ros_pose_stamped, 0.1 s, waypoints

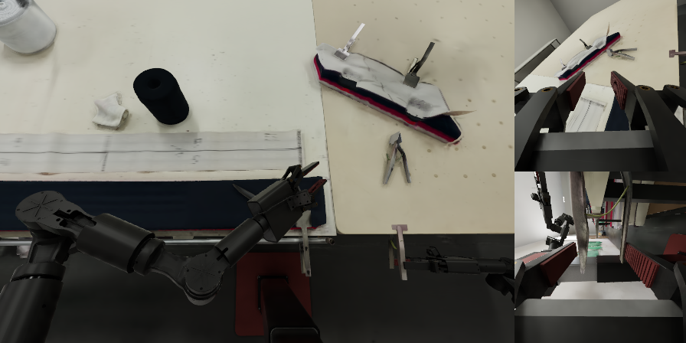R 181 -359 -20, 3 100 -7, 1 -7 -100, 76. L 430 -42 214, 58 -69 -43, -81 -43 -41, 43. Camera 281 125 742, 29 -2 -96, -1 -100 2
right_pose: {position: {x: 0.1815, y: -0.3591, z: -0.0202}, orientation: {x: -0.730, y: 0.007, z: -0.013, w: 0.683}}
right_gripper: {position: 0.0755}
left_pose: {position: {x: 0.4301, y: -0.0419, z: 0.2136}, orientation: {x: 0.663, y: -0.525, z: 0.523, w: 0.107}}
left_gripper: {position: 0.0434}

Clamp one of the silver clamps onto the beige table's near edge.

right_pose: {position: {x: 0.1822, y: -0.3576, z: -0.0298}, orientation: {x: -0.728, y: 0.014, z: -0.006, w: 0.685}}
right_gripper: {position: 0.0856}
left_pose: {position: {x: 0.4300, y: -0.0419, z: 0.2133}, orientation: {x: 0.661, y: -0.525, z: 0.525, w: 0.109}}
left_gripper: {position: 0.0443}
